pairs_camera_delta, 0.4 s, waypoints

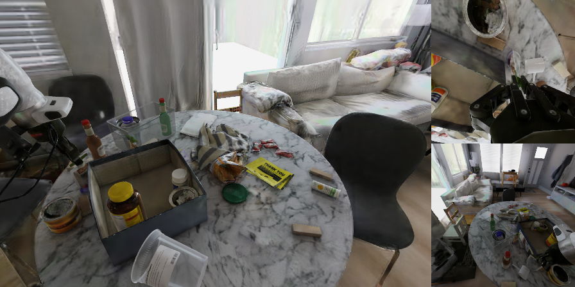R -437 53 660, 11 70 71, -84 -31 44, 15. Camera 551, 0 -82 -57

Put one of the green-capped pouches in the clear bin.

position x=-1 y=-107 z=-83 rotation rx=-0.4 ry=-0.4 rz=+0.2 grip=-15
